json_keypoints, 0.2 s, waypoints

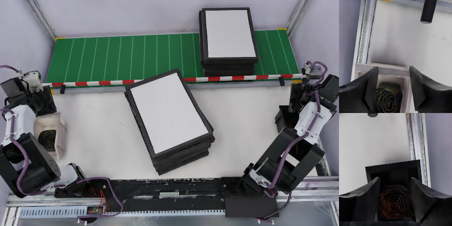R 276 -505 136, 67 -18 -72, -12 -98 13, 50. L 289 462 117, 62 18 -76, 22 -97 -5, 50. Camera -177 -51 953, 46 3 -89, 0 -100 -4
{"right": {"points": [195.5, -483.5, 222.6, 280.0, -470.6, 131.4, 271.5, -539.4, 140.6]}, "left": {"points": [214.5, 440.1, 207.8, 297.2, 427.8, 114.9, 281.6, 495.6, 118.2]}}

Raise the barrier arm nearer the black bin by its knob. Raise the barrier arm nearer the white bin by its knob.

{"right": {"points": [232.7, -465.8, 209.1, 342.9, -467.9, 151.9, 328.7, -529.1, 162.3]}, "left": {"points": [242.6, 417.0, 204.0, 350.6, 416.2, 142.7, 335.4, 477.7, 148.1]}}
